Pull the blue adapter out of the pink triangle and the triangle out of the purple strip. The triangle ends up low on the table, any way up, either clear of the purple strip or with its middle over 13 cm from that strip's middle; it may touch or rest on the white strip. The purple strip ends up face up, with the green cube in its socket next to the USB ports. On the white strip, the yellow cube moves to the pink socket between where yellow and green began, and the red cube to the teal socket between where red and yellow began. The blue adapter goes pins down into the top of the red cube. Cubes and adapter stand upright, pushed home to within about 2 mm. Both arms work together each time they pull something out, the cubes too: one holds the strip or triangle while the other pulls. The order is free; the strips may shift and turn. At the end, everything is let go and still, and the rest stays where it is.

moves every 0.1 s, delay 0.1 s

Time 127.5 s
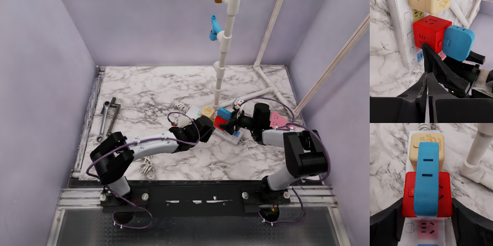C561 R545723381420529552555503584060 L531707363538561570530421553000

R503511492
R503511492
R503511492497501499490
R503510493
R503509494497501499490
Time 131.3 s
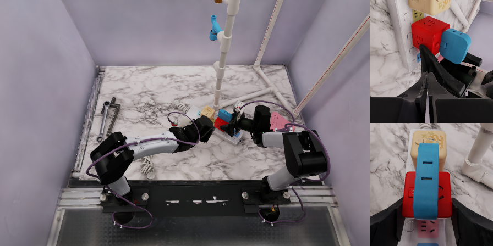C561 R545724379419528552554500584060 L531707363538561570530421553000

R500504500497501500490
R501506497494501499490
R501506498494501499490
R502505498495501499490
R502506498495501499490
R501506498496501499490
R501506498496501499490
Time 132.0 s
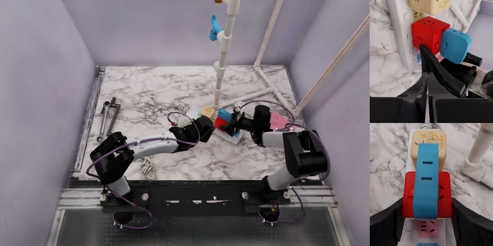C561 R545724379419528552554500584060 L531707363538561570530421553000

R501506498496501499490
R501506498496501499490
R501505498496501499490
R504521490489503498490
R507537483483504496490
R510548474477505494490
R513559466471506493490
R513562462469506492490
R514565460467506491490
R512563459468506492490
R512558462470506492490
R508539476480504495490
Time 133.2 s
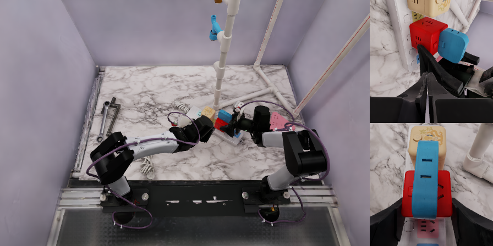C561 R546726379420530552555502583060 L531707363538561570530421553000

R503519491490502498490
R500506498497500500490
R497493505503499502490
R498495504
R498496504
R498497503
R498497503
R498497503
R498497503
R498497503
R498497503
R499497502501500501523 L499497498
R499498502501500501523 L498494497
R499498502501500501522 L496486493
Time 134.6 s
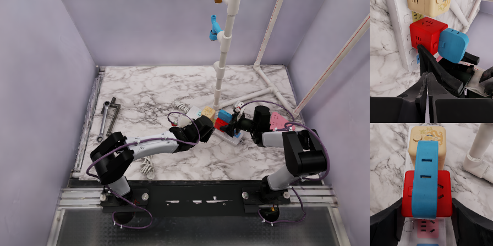C561 R546728378420532551555506583079 L531707363538561570530421553000

R499490507506499500500 L494479489
R502478510510499501500 L492471485
R506474509512499501500 L493463484
R517466502512499501500 L494462486502499497514
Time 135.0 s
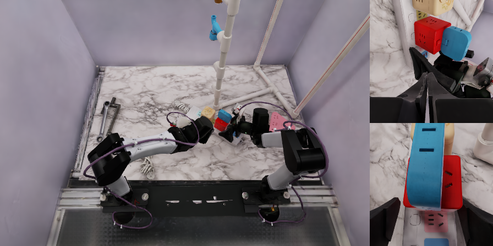C561 R546731375420535549555511582082 L529705359538563568532422554000

R526459494512499500500 L494466490502498498508
R534451487512498500500 L494473493502498498530
R535450481511497499500 L494476494501498499521
R528460481508495499500 L495477495501498498540
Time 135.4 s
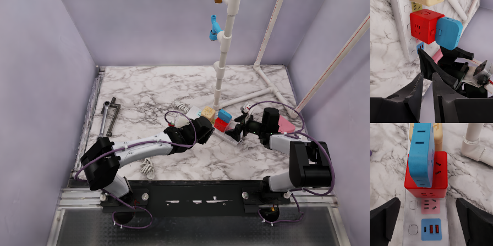C561 R556720372422531554559508581082 L528700357538563568532422554029

R520468484507494499500 L496475495502498498526
R509475493507494499500 L497476495502498497540
R503479499508494499500 L497477496502498497527
R499480504510495498500 L498479498502498497519
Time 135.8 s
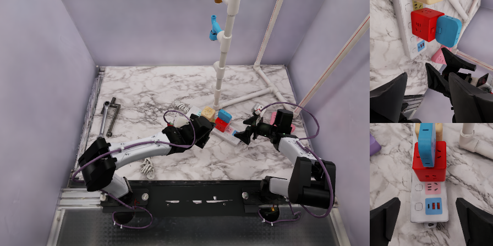C561 R561718366420532551557512581082 L527698355538563567533423554076

R500478509512496498500 L498481499503498498500
R502477512513497497500 L499481500503498497500
R502476513513498497500 L499482500503498497500
R502478512512498498500 L499482500503498497500
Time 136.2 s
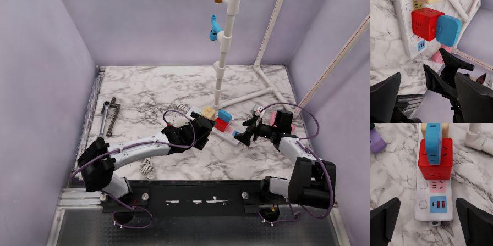C561 R561716366419531550555509583082 L527697355538563568533423554079

R501485508509499499500 L500483500502498497500
R501494504505500499500 L500488500502498498500
R501498503 L500496500
R501500502 L499503500
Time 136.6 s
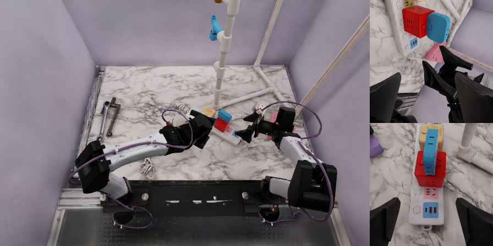C561 R561712368419528551554503584082 L527692355539560570529420552079

L499505500
L499504500
R500502500 L500504500
R500503499 L500504500
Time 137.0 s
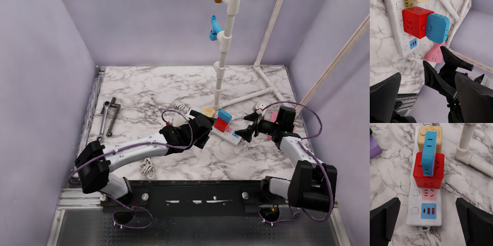C561 R561712369419528552554501584082 L527692355538560570529420552079

R500503499 L500504500
R501503499 L500504500
R501503499 L500504500
R501503499 L500503500
R500503499 L500503500
R500503499 L500503500
R500503499 L500503500
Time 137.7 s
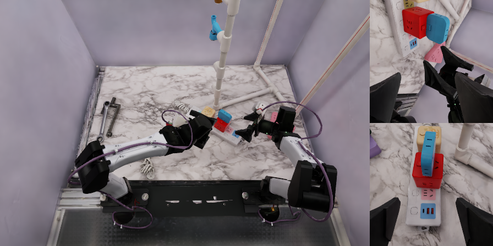C561 R562712369419528552554501584082 L527692355538560570529420552079

R500502499 L500503500
R500502498 L500503500
R500502498 L500503500
R500502498 L500503500
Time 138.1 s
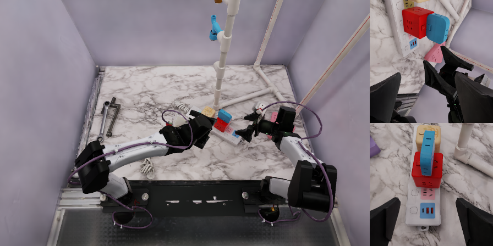C561 R562712369420528552555501584082 L527692355538560570529420552079

L500503500
L500502500
hold
hold
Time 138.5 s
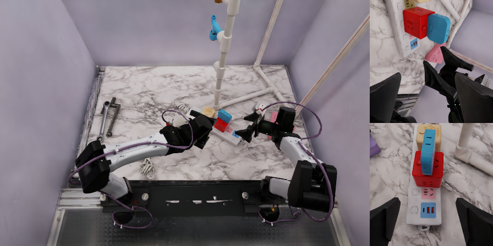C561 R562712369420529552555501584082 L527693355538560570530420553079

hold
hold
hold
hold
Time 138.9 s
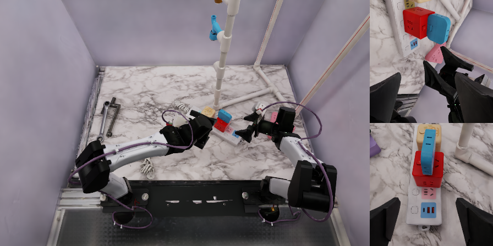C561 R562712369420529552555502584082 L527693355538560570530420553079

hold
hold
hold
hold
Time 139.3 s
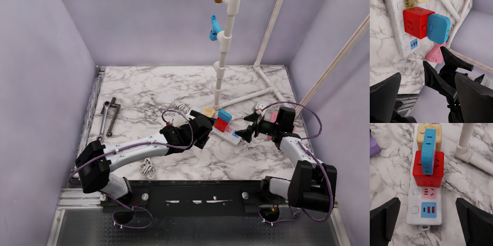C561 R562712369420529552555502584082 L527693355538560570530420553079

hold
hold
hold
hold
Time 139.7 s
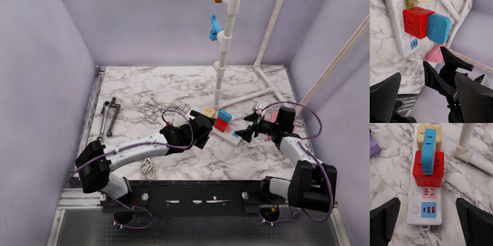C561 R562712369420529552555502584082 L527693355538560570530420553079

done
